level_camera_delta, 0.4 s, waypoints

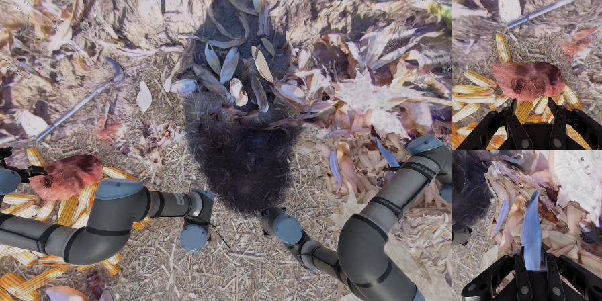R 785 853 83, -10 99 7, 87 6 48, 40. L -773 920 39, 0 100 0, 91 0 42, 74. Camera 1144, 4 98 17, 100 -4 0

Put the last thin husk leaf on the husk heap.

R526516505499503501461 L500500500500500500501
